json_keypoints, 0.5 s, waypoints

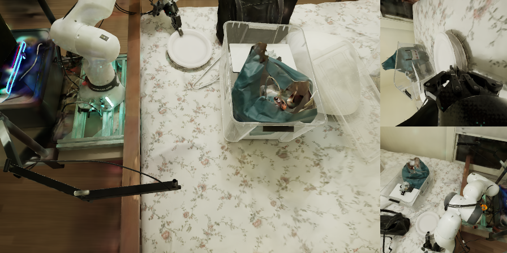R 357 410 54, 31 -79 -52, -19 49 -85, 11. Camera 310 -715 1068, 4 46 -89, 100 -8 1
{"arm": {"points": [319.1, 505.2, 116.4, 359.5, 402.5, 66.9, 353.6, 417.4, 40.6]}}

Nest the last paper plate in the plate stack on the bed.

{"arm": {"points": [315.3, 524.2, 117.2, 356.0, 418.4, 71.5, 347.4, 441.6, 33.0]}}
